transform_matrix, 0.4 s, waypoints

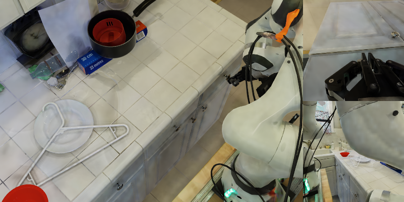R 296 -405 -147, 45 8 -89, 0 100 9, 12. Camera 14 410 1077, 33 -35 -87, -73 -69 0
matrix: -0.892 0.000 0.453 0.296 0.040 0.996 0.079 -0.405 -0.451 0.088 -0.888 -0.147; gripper: 0.012

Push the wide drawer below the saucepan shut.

matrix: -0.885 0.000 0.466 0.304 0.043 0.996 0.082 -0.405 -0.464 0.093 -0.881 -0.143
